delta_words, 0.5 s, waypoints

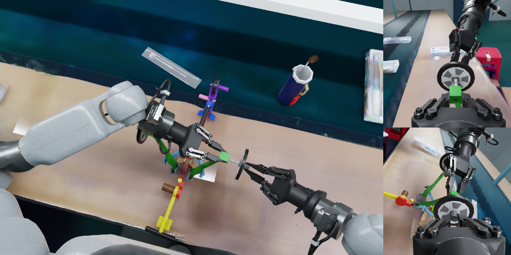R 145 835 149, -71 45 54, 31 -50 81, 17. L 83 841 177, 84 44 -33, -36 -2 -93, 22. Camera 1060, 0 96 29, 100 0 0

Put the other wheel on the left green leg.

R left 2 down 1 away 3 ccw 1 tipleft 1 close 15 L right 0 close 8
